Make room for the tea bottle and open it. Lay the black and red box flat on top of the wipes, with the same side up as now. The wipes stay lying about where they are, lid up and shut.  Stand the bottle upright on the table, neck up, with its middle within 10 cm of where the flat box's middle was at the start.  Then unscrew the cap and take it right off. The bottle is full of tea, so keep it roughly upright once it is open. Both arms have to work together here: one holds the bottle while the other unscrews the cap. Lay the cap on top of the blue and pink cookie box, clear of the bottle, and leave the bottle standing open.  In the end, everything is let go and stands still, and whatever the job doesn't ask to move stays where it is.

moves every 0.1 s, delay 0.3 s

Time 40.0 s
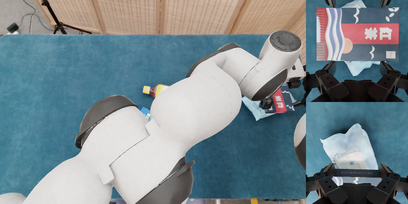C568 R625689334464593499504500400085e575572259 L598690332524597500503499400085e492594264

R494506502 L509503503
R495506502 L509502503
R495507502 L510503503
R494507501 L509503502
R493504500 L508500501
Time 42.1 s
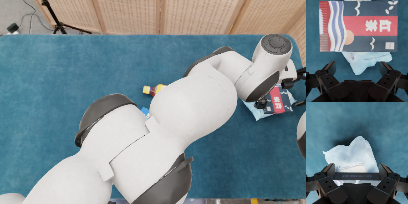C568 R631693335463593498504500400085e580576261 L595692334526597501504500400085e490592264

R475484499 L469480491
R468499499 L473486490
R470502501 L472486490
R472501500 L469485490
R472501499 L469487489
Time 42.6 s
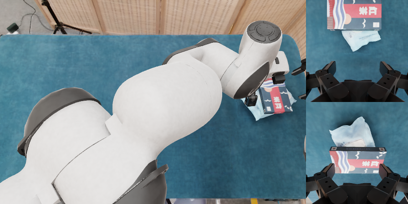C568 R623678336462592498505500400085e576569255 L579678330525597501504500400085e479574259

R471502500 L470490487
R471501501 L470490487
R472501501 L469491487
R472501500 L468492487500502501500
R471501500 L469493487500503502500
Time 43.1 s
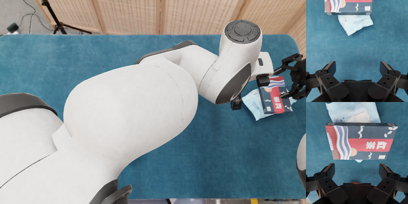C568 R607678337462593498505500400085e570564251 L564671325525597501504500400085e468563252

R471501500 L470492487500503502500
R471501500 L469492487501503502500
R471501501 L467493487501503502500
R471501501 L468493487501503502500
R471501501 L468492488500504503500
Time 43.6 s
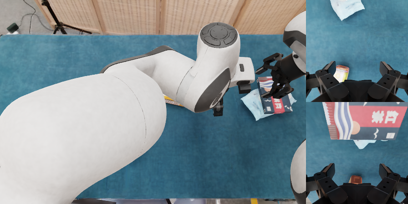C568 R592679337462593498505499400085e565561247 L548667318523597500500500400085e458555243

R471501501500501499500 L468492487500504503500
R471501501500501498500 L468493487500503502500
R471501501500502494500 L468493487501503502500
R472502500499503491500 L468493487501503503500
R471501500499503489500 L468492488501503503500
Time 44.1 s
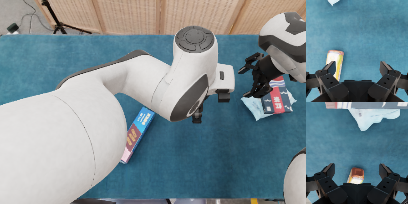C568 R576679338463593498504499400085e561559244 L532663311519598499493500400085e448550234

R472501501499503489500 L468492488500503502500
R474501501500503490500 L467493488500503502500
R473501500499503490500 L468493487501504502500
R473501500499503490500 L469493487501504503500
R472501501499503489500 L468492487501503503500
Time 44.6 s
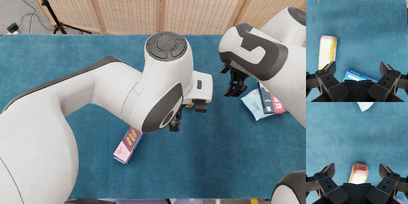C568 R560680339479598498499498400085e555557240 L516659304515599499488501401085e437548222

R473502501500503490500 L468492488501503502500
R474503501499503490500 L468492487500503502500
R474504502499503490500 L468494487500503502500
R474504503499503489500e490505507 L468493488501503503500
R473505502499503489500e490506508 L468493487501503503500
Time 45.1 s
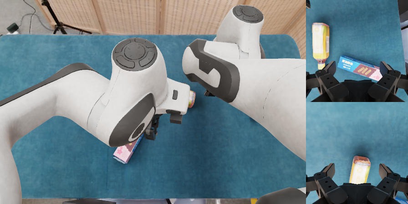C568 R545681339496600497494497400085e549557239 L500655297511599499481501402085e426549209

R475506502499503489500 L468492487500503502500
R475507503499503490500 L468492488500503502500
R473508503499503490500 L467493488501504502500
R474508503499503490500 L468493487501504503500
R475509503499503489500 L468493487501503502500
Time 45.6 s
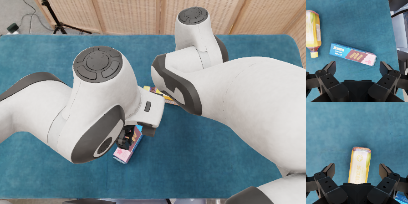C568 R531683339514599496488497401085e542560242 L485651291507600499476500403085e416554196

R486505502499502494500 L481496493
R487505502500502495500 L484497494500501501500
R489504502500502495500 L483497493500502502500
R484507502499501493500 L479494492500502502500
R488506501499501496500 L487496495
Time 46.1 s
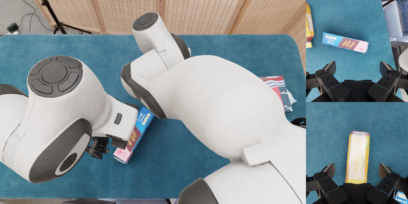C568 R518688340529595494483498401085e532566247 L471648285504600500471501404085e409561183

R496502502500501497500 L491499497
R497501502500501497500 L491500498500501501500
R492503501500501496500 L488498496
R491504501500501497500 L490497496501501501500
R496502501500501498500 L492498497
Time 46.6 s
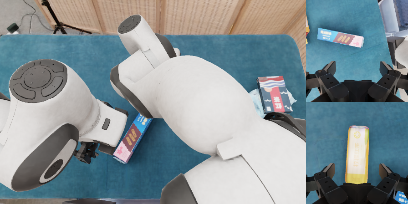C568 R513690341536593492481499402085e528569250 L465647282502600499468500405085e407565178

R497501501499501498500 L492499498
R495502501499501497500 L492499498500501501500
R494504501 L492499497
R497501501 L495499498
L497500500
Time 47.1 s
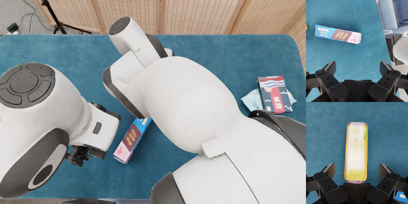C568 R510691341540591491480499402085e525572251 L460646280501600500467500406085e406568174

hold
hold
hold
R504507499
R508515498500501499500
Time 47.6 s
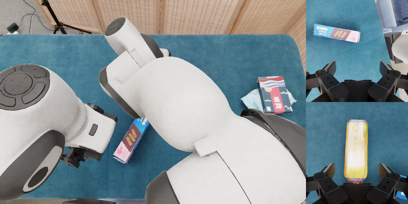C568 R508692341541591491479500402085e523573252 L459645280500600500467500406085e405569173

R513526498
R515532499501502500500
R516531499501501501495
R515527499500500501495
R509517499
R504510500501500500492
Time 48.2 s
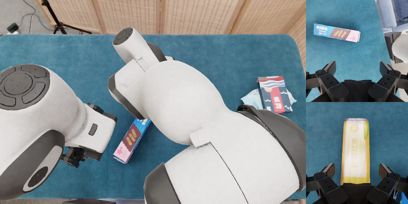C568 R514702340542590490478500403084e523576254 L459645280500600500467500406085e405569173

R502506500501500500492
R502504499500500500460
R501503500500500500460
R499501501501500500460
R500501501501500500460
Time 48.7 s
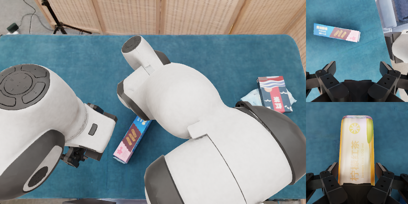C568 R518710339541590490478499403070e523578257 L459645280500600500467500406085e405569173

R500501500500500500460
R500501500500500500460
R500498500500500500460
R500494500500500500460
R500482500
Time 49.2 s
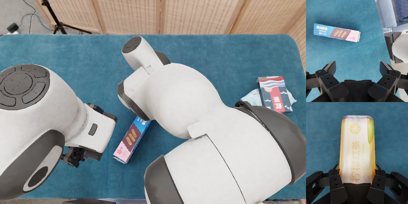C568 R518710339541590490478500403050e523578256 L459645280500600500467500406085e405569173

R500470500
R500475500
R501490500
R502503500
hold
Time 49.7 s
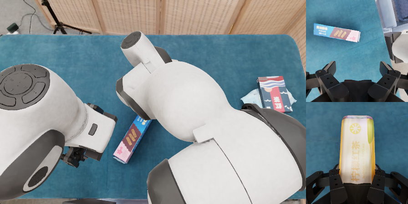C568 R518703339541591490477500403050e524576255 L459645280500600500467500406085e405569173

R500494502
R500496500
hold
hold
hold
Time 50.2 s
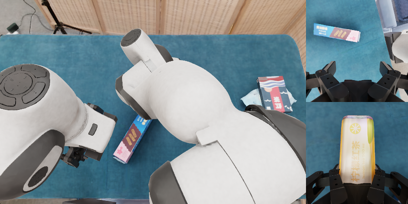C568 R518702339541591490478500403049e525575254 L459645280500600500467500406085e405569173

hold
hold
hold
R500492500501500504490
R500484499501499509490
